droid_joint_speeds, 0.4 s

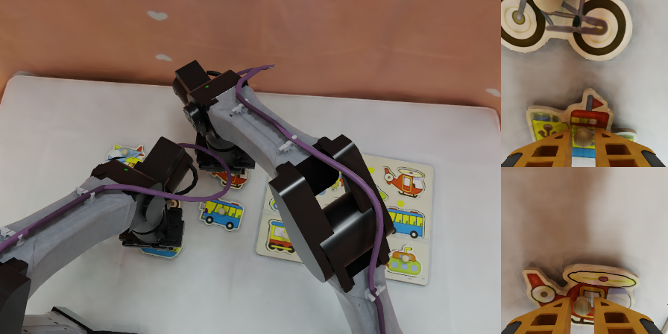R joints 39 130 100 -61 0 39, 332 39 23, -1 -1 -100, -1 -100 1, 11. L joints -24 86 40 -45 0 -24, 194 145 19, -1 1 -100, 0 -100 -1, 11. Camera 24 -26 813, 37 3 -93, 8 -100 0

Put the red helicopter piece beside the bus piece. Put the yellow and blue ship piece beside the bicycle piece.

[0.00, -0.02, 0.01, -0.01, 0.00, 0.00, 0.66, 0.00, -0.02, 0.01, -0.03, -0.01, -0.02, 0.66]
